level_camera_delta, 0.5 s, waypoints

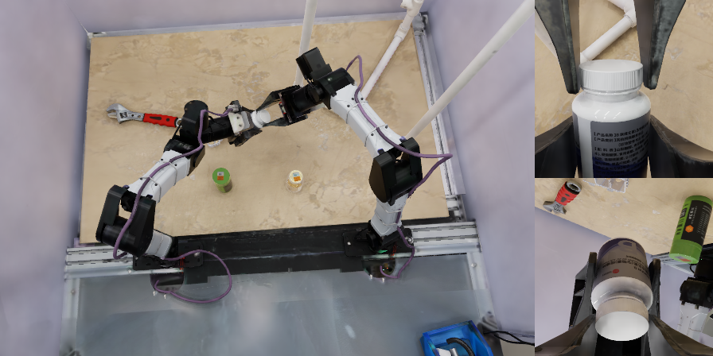R -11 1002 452, -70 71 -4, 37 31 -87, 38. L -38 1038 452, 90 23 36, 30 23 -92, 50. Camera 1215, -1 96 27, 100 1 0

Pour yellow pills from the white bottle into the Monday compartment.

R501502500500499499462 L492509500501500501459
